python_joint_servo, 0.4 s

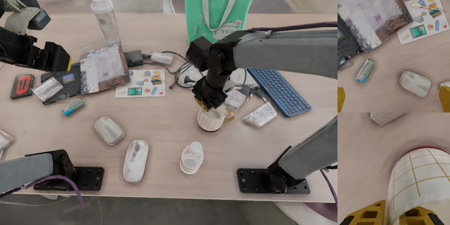R joints 40 95 65 -56 0 89, 234 -117 67, 6 5 -100, -76 -65 -8, 8. L joints 10 66 79 -78 17 21, 238 303 257, 44 -21 -87, -27 -96 9, 93. Camera -83 -5 550, 51 2 -86, 1 -100 -1
right.servo_j([0.690, 1.654, 1.134, -0.972, -0.001, 1.547])
right.gripper.move(0.008)
left.servo_j([0.175, 1.144, 1.375, -1.366, 0.289, 0.359])
left.gripper.move(0.093)

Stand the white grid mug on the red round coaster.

right.servo_j([0.692, 1.643, 1.160, -1.005, -0.001, 1.549])
right.gripper.move(0.038)
left.servo_j([0.006, 0.974, 1.024, -1.202, 0.701, 0.668])
